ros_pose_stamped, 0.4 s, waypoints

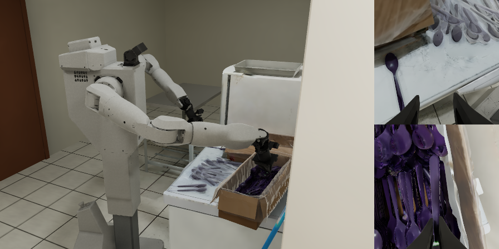R 821 -191 168, 29 31 -90, 84 -54 8, 7. L 414 351 144, 58 -47 -66, -62 -78 2, 36. Base. Head 6 55. Camera 687 -1645 917, -17 92 -34, 98 18 0
right_pose: {position: {x: 0.8210, y: -0.1905, z: 0.1683}, orientation: {x: -0.851, y: -0.477, z: -0.208, w: 0.067}}
right_gripper: {position: 0.0065}
left_pose: {position: {x: 0.4137, y: 0.3506, z: 0.1443}, orientation: {x: 0.862, y: -0.298, z: 0.384, w: 0.142}}
left_gripper: {position: 0.0363}
base: {forward: 0.0000, left: 0.0000, turn_left: 0.000}
head: {pan: 0.100, tilt: 0.956}

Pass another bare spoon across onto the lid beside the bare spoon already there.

right_pose: {position: {x: 0.8206, y: -0.1906, z: 0.1789}, orientation: {x: -0.851, y: -0.478, z: -0.211, w: 0.062}}
right_gripper: {position: 0.0000}
left_pose: {position: {x: 0.4148, y: 0.3487, z: 0.1490}, orientation: {x: 0.862, y: -0.298, z: 0.384, w: 0.142}}
left_gripper: {position: 0.0374}
base: {forward: 0.0000, left: 0.0000, turn_left: -0.001}
head: {pan: 0.100, tilt: 0.959}
